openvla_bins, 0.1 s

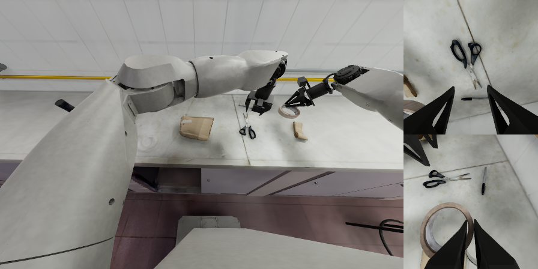R 466 -163 611, -62 33 71, 25 -77 58, 14. L 265 -116 574, 0 59 81, -91 -34 25, 64. Base. Head 0 52. Camera 497, 0 -60 -80

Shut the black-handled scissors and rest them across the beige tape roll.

128 128 128 128 128 128 0 128 130 131 128 128 128 182 128 128 128 128 128
